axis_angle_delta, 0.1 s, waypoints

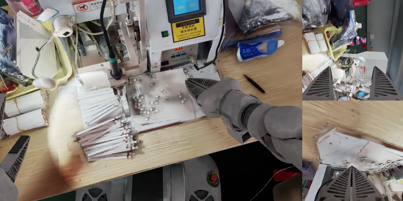R 605 -113 33, 58 42 -70, -58 82 1, 1. L 439 246 241, 94 -1 -34, 34 1 94, 119. Camera 285 -12 798, 33 0 -94, 1 -100 0

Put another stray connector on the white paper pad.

right position: 0.5 2.5 -1.1; rotation: 0.05 -0.18 -0.98 2.5; gripper: 0.1
